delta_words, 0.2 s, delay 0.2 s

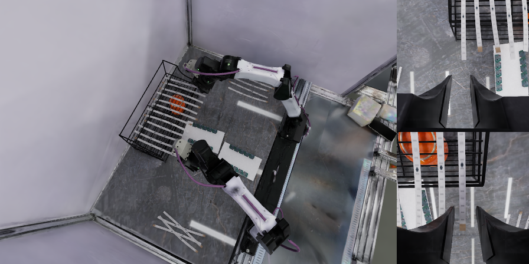R 25 954 543, -49 84 22, 41 0 91, 34. L -49 905 170, -69 65 30, 42 2 91, 27. Camera 1142, 1 95 31, 100 -1 0

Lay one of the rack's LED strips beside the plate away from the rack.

R left 1 up 2 near 1 tipaway 0 close 1 L left 67 up 4 away 40 tipaway 1 cw 2 close 1
